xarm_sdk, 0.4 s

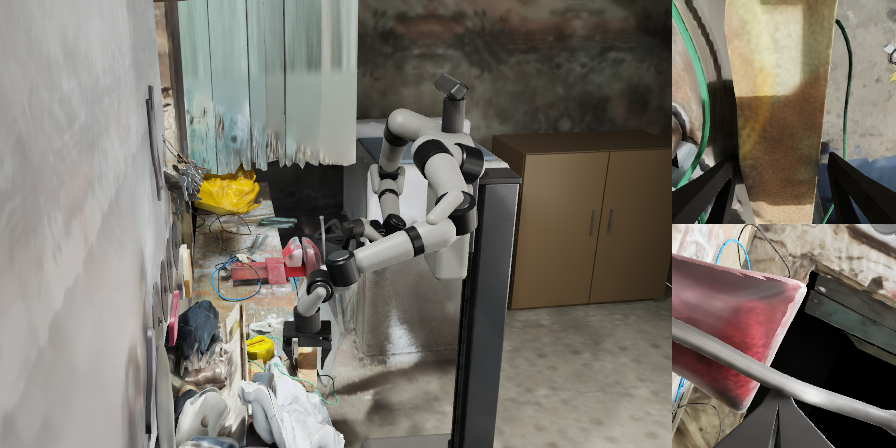R 355 6 122, 94 33 -3, -11 39 92, 0. L 419 497 15, 0 0 -100, -100 8 0, 58. Camera 500 1795 814, -10 -93 -34, -99 11 0
right.set_servo_cartesian([354.9, 6.1, 122.1, 91.7, 23.5, 109.9])
right.set_gripper_position(0)
left.set_servo_cartesian([419.0, 496.9, 14.8, 179.9, -0.1, -94.7])
left.set_gripper_position(545)

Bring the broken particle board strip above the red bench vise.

right.set_servo_cartesian([355.2, 8.6, 125.1, 91.3, 23.3, 109.9])
left.set_servo_cartesian([419.0, 496.8, 14.8, 179.9, -0.1, -94.6])
left.set_gripper_position(522)
